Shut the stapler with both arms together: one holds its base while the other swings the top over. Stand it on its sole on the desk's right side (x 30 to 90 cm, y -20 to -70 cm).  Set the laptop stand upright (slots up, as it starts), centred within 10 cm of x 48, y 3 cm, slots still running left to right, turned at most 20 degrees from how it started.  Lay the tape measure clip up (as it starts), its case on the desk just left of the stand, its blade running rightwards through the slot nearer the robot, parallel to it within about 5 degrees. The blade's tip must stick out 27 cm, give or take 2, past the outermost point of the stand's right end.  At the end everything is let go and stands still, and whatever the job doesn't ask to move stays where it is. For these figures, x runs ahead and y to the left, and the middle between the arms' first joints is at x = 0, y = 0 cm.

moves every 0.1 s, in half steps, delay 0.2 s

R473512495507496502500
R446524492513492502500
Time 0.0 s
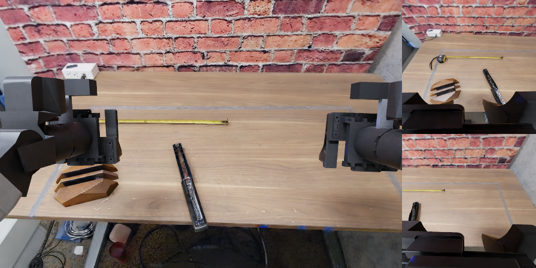C546 R572601330505565576600499494073 L447601336504565576600495499074

R429546479510490505500
R428574469503492506500
R433582472501494504500
R437580471503496503500
R436576472504496502493
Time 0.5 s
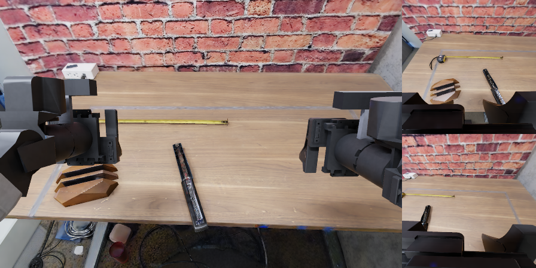C546 R557602330494551586600503505073 L447601336504565576600495499074

R437576471504498502493
R442578472504498502500
R444580473503498500500
R444580473503498500500
R447578473504498499500
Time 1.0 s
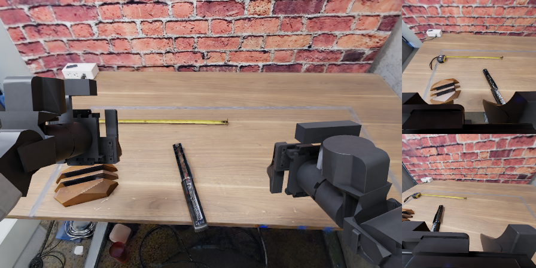C546 R540609328484539591599506514065 L447601336504565576600495499074

R447582473504498499495
R447588473503498497495
R449594474500498494500
R451600474500498492500
R451600474502500490500
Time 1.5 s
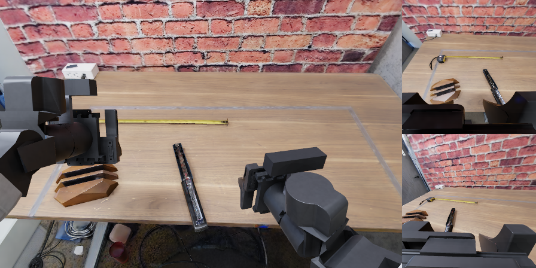C546 R523614325475525593597510524059 L447601336504565576600495499074

R454600474502500490500
R459604473499500487500
R466606475498500486500
R470604476499500484500
R491590478495502483500
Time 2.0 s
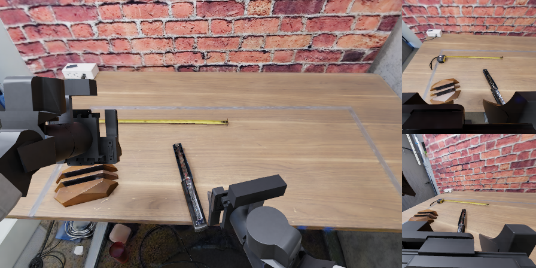C546 R507623322468513594595512530059 L447601336504565576600495499074

R498586480494502481500
R501572483498504486500
R496574481496502484500
R501574480495502483500
R505564485496502484500
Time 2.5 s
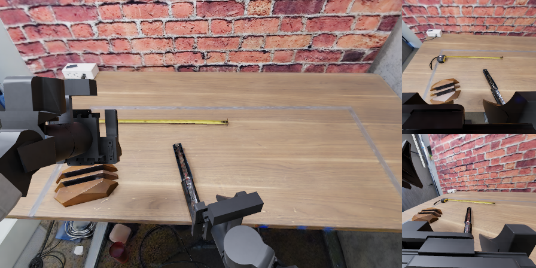C546 R499631321467510594594511532059 L447601336504565576600495499074

R508556485496502484500
R509556486496502484500
R508552488498500486500
R506552489498500486500
R508550488495500486500
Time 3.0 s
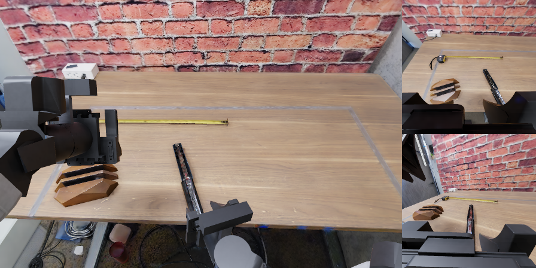C546 R497635320466508594594510533059 L447601336504565576600495499074

R510544488495502486500
R512536489496502487500
R513534491495502488500
R514532492495502488500
R513532493495502488500
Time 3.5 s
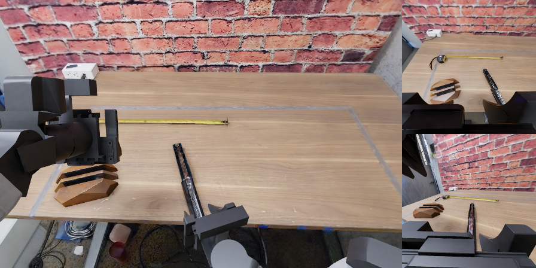C546 R496637319466509594594509533059 L447601336504565576600495499074

R513532493496502490500
R512530492496502490500
R512524492497500491500
R510514493
R510510496
R504506499
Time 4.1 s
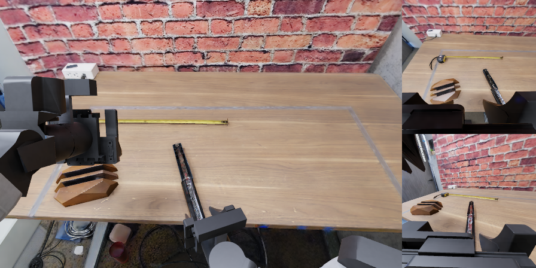C546 R497640319467512594594505533059 L447601336504565576600495499074

hold
hold
hold
hold
R497520508497502497500
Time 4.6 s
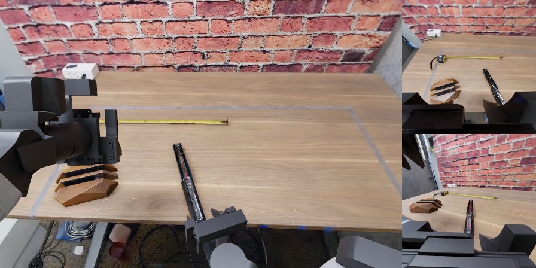C546 R497641318467512594594504533059 L447601336504565576600495499074

R492536515495504494500
R490534515495502494500
R482516522499504499500
R478504529500504503500
R478504532500504503500
R485504531500506503500
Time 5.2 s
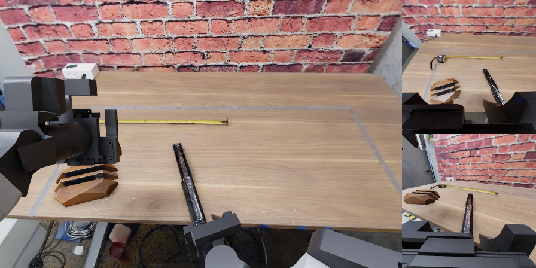C546 R497650319468519593595499533059 L447601336504565576600495499074

R486498526
R486496524
R488496525501504504500
R486498526500504503500
R486498526
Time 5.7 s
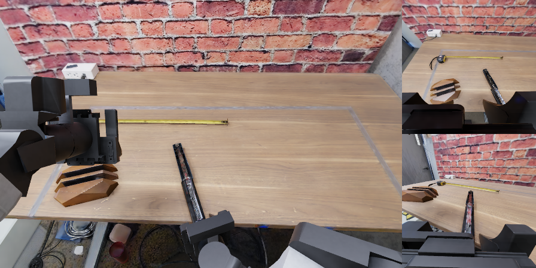C546 R496653320470521593595497532059 L447601336504565576600495499074

R486498526501504504500
R488496522
R489496521
R489496518
R491496517
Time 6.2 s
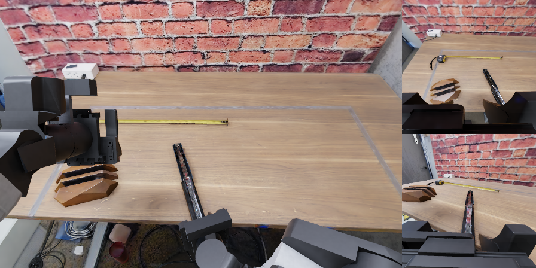C546 R496654322471520593595497530059 L447601336504565576600495499074

R491496517
R491496517
R492496515
R491496514
R492496515
R492496515
R491496514
R491496514
R492496515
R492496515
R491496514
R491496514500502503460 L515516522497496500500
R492496515500502503460 L527530543494492500500
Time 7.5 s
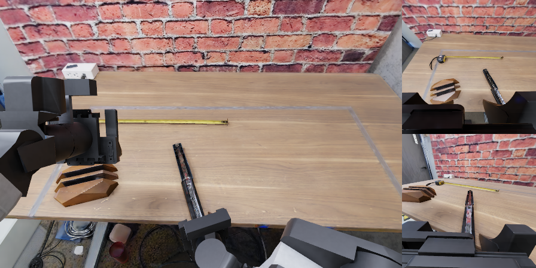C546 R496654322471520594595497530059 L447601336504565576600494499074

R499494514500504503460 L538544558492490500500
R502494514501506501465 L536554562489486500493
R502494514501506501465 L534548564490484498493
R502494514501506501465 L533542565493482498500
R502494514 L534542564493482498500
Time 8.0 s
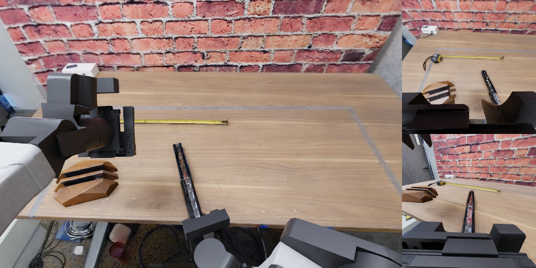C546 R494654322469520593595498532035 L454609346503568573600494502065

R502494514 L534544564492482500500
R502494514 L534546564493482501500
R503494527 L536548565493482501493
R504492537 L539548565493482501493
R504492543 L537548564493484501500
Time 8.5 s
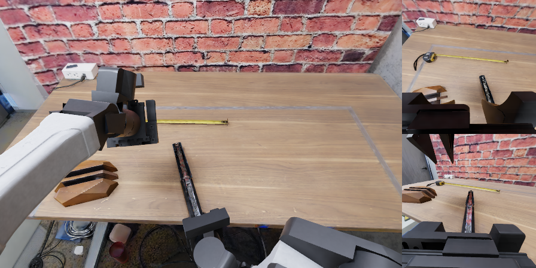C546 R495654324471520594595498530034 L462617359497572569599494510060

R498494542 L536550562492484500500
R491494541 L536554559490484501500
R486496538500492500490 L536556559490484501500
R484496523500492500490 L538562555490484501494
R484496509500492500490 L536566554492486500494
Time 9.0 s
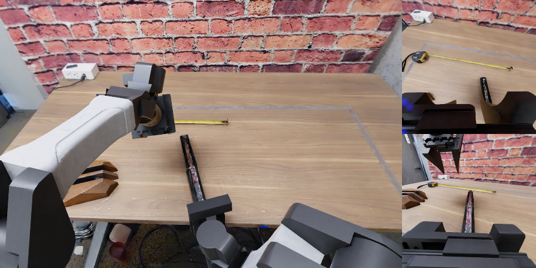C546 R497654333476520595597498525034 L470625373492575566598494518060

R484496501500492500490 L532564549493486501500
R485494498501492501490 L521552532493490501500
R486496499501492501490 L520546525494492503500
R486496499500492500490 L518542522494494503500
R487496498500492500490 L518542522494494503500
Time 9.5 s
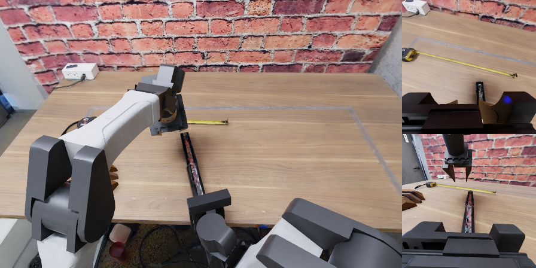C546 R497654334476520595597498525034 L476633382489577563597494524053

R487496498501492501490 L515548516494494503500
R487496498501494501490 L514546512494496503500
R487496498500494503490 L511542509494496503500
R487496498 L511538509494496503500
R490496498 L511536509494496503500
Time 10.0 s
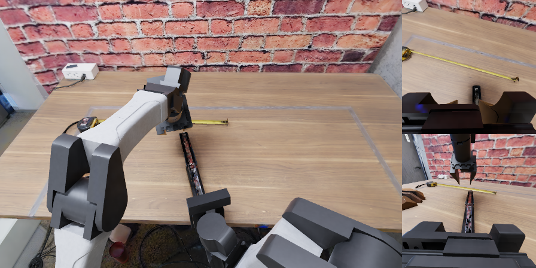C546 R497654335475520595596497526034 L478637387488577562596493527053

R493496498 L512538508493496504500
R497496500 L510540505493498504500
L508536500494498503500
L506532497494498503500
L504528499494498503500
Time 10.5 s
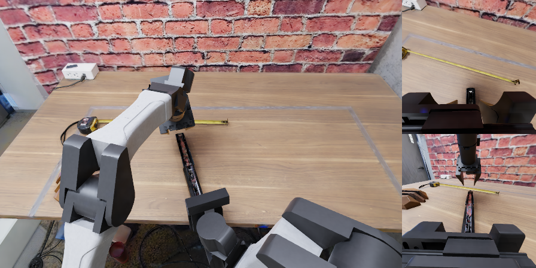C546 R496654334472521594596498529034 L480639389487578562596494528053

L504528499496498504500
L504530496496498504500
L503532494493500504500
L503528494494500503500
L500520497
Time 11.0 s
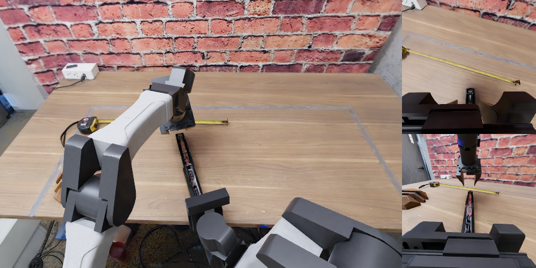C546 R496654334472521594596498529034 L480640389487578561596494528053

L499506499
hold
hold
L502514514501502501500
L505526528503502503500
L506530533504504504500
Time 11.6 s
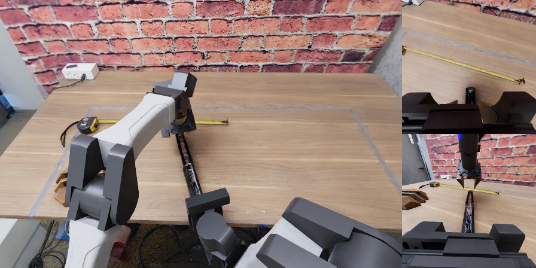C546 R496654334472521594596499529034 L480643389486579560596495529053

L500534527
L498526521501502504500
L496516520
L495512518
L494506511
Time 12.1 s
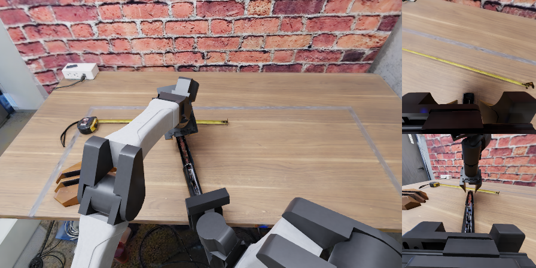C546 R496654334472521594596499529034 L481650393485578560596496529053

L494506514
L492506515
L492512515501502501500
L491516517
L491510514
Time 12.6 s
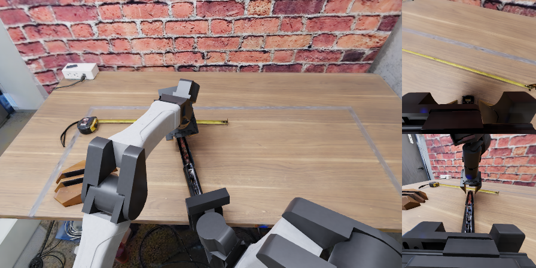C546 R496654334472521594596499528034 L481653394485578560596497529053

L494502511
L494496511
L494494511
L493496510
L493498510
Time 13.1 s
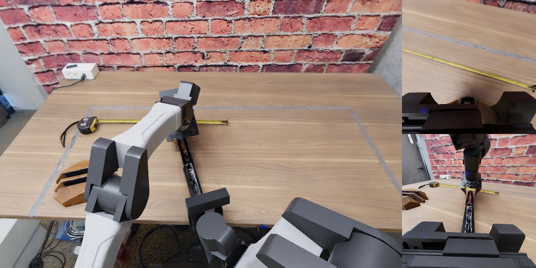C546 R496654334472521594596499528034 L481654395485579560596497529053

L496498507
L496498504
L497500503
L497500503
hold
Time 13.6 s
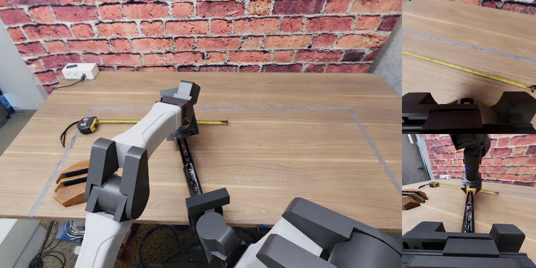C546 R496654334472521594596499528034 L481654395485578561596497527053

hold
hold
hold
L501500499499500499467
L501502499499500499467
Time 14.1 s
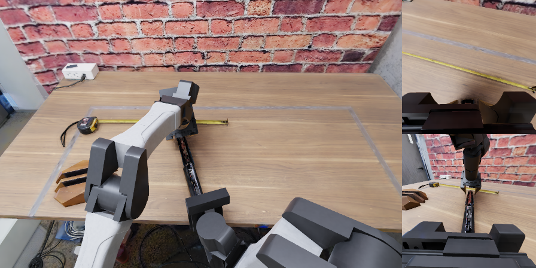C546 R496654334473521594596499528034 L481654396485578561596497527053

L501502499499500499481
L503502497499500499494
L503502497499500499494
L503500497499500499494
L501500499499500499504
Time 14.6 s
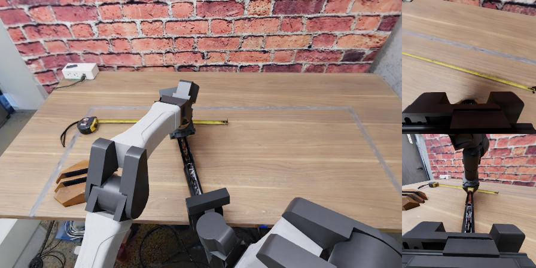C546 R496654335473520594596499528034 L481654396485578561596497527027

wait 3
L500484497504498502500
L501466499508498503500
L502448496515498505500
L499428493522498506500
L498402483534498510500
L501380472542498513500
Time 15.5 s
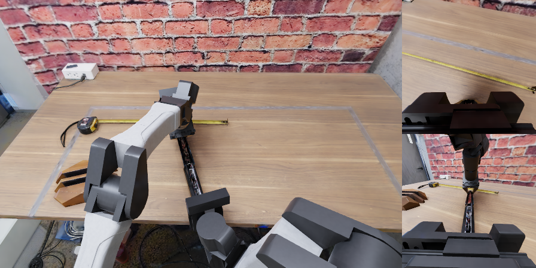C546 R496654335473520594596498528034 L480653396485576563596496528027

L507366455546498514500
L518362440546500514500
L530370420517502506500
R503504500 L537388402486504499500
R504504502 L545416395471506492500
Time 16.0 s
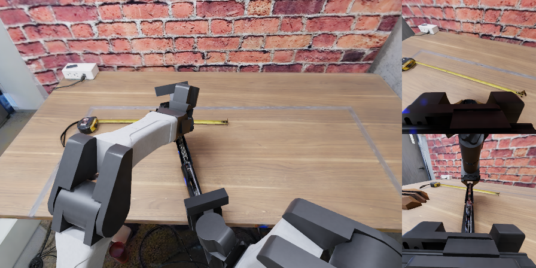C546 R495653334472520594596498529034 L479635392477555580595496530027

R510504505 L553442401468506486500
R510502505 L548466425475506485500
R510502505 L550476421474508483500
R510502505 L551482411468510483500
R510502505 L550486421472510485500
